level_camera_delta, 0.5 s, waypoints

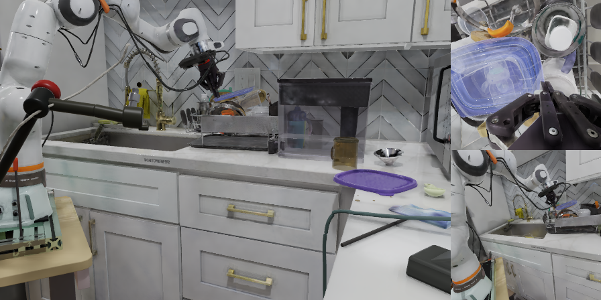R -35 61 1481, 31 95 3, -82 25 51, 3. Camera 252, 0 19 98, 100 0 0

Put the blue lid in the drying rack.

R513508513499501496498
